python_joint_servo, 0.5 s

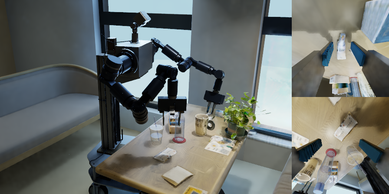R joints 153 -66 41 104 70 -123 -44, 435 -369 205, 0 0 -100, -95 -33 0, 83. L joints -148 -96 114 -16 -38 80 -67, 590 302 28, -17 -30 -94, 85 -52 1, 37. Torso joints 528. Base. Camera 771 -1795 899, -31 89 -34, 95 33 0
right.servo_j([2.679, -1.155, 0.724, 1.816, 1.227, -2.146, -0.761])
right.gripper.move(0.083)
left.servo_j([-2.589, -1.681, 1.995, -0.276, -0.662, 1.395, -1.170])
left.gripper.move(0.037)
torso.move(0.528)
base.move(0.000, 0.000, 0.000)

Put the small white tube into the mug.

right.servo_j([2.711, -1.165, 0.738, 1.812, 1.259, -2.176, -0.745])
left.servo_j([-2.595, -1.680, 2.004, -0.272, -0.672, 1.397, -1.170])
left.gripper.move(0.036)
torso.move(0.518)
